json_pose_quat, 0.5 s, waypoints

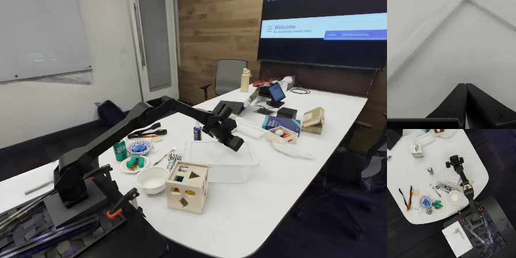R 647 -140 149, 66 -14 -74, -20 -98 0, 0. Camera -58 -579 638, 64 63 -45, 69 -72 -2
{"arm": {"position": [0.647, -0.140, 0.149], "rotation": [0.038, 0.929, -0.093, 0.357], "gripper": 0.000}}

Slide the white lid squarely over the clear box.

{"arm": {"position": [0.646, -0.140, 0.142], "rotation": [0.038, 0.928, -0.092, 0.358]}}
